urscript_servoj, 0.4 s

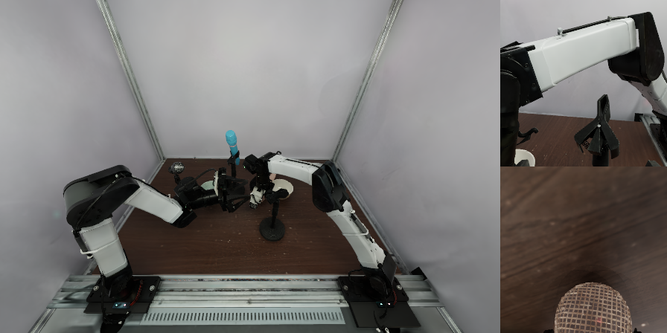R joints 44 142 126 -66 10 -109, 390 -59 41, 23 -3 -97, 44 89 8, 49. L joints -47 101 36 78 36 -9, 229 18 240, 12 -97 19, -99 -12 2, 73. Camera -187 11 670, 79 -2 -62, -1 -100 2
servoj([0.7731, 2.4792, 2.2072, -1.1452, 0.1769, -1.9108]) # right
rq_move(121) # right
servoj([-0.8131, 1.7622, 0.6349, 1.3694, 0.6222, -0.1535]) # left
rq_move(53) # left

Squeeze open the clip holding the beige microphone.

servoj([0.7613, 2.5128, 2.4098, -1.3062, 0.1589, -1.9520]) # right
rq_move(238) # right
rq_move(50) # left
